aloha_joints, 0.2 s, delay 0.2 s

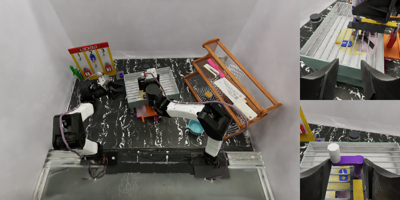R joints 54 102 64 36 42 0, 390 36 229, 98 20 -3, 21 -98 2, 57. L joints 6 83 37 40 70 5, 348 182 193, 44 -89 -5, -90 -44 2, 40. Camera -192 2 962, 51 2 -86, 1 -100 -2
[0.106, 1.456, 0.638, 0.703, 1.215, 0.079, 0.44, 0.934, 1.786, 1.121, 0.628, 0.736, 0.006, 0.62]

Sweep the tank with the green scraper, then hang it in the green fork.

[0.106, 1.456, 0.638, 0.703, 1.215, 0.079, 0.43, 0.934, 1.785, 1.125, 0.620, 0.737, -0.001, 0.18]
